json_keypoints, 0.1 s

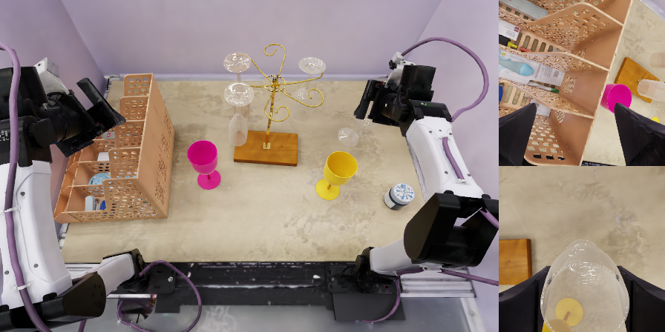R 415 -336 213, 75 1 -66, -12 -98 -15, 69. L 270 327 340, 74 0 -67, 35 -86 38, 86. Camera -112 9 859, 48 0 -88, 0 -100 0
{"right": {"points": [325.5, -337.5, 292.6, 420.7, -292.3, 219.9, 410.3, -379.7, 206.5]}, "left": {"points": [181.0, 326.7, 420.6, 288.5, 281.8, 360.3, 251.2, 372.8, 319.7]}}

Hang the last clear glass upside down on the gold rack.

{"right": {"points": [291.1, -358.4, 373.4, 397.8, -311.8, 327.6, 388.9, -374.6, 297.1]}, "left": {"points": [185.0, 262.1, 441.5, 305.7, 215.4, 419.0, 273.6, 288.4, 348.1]}}
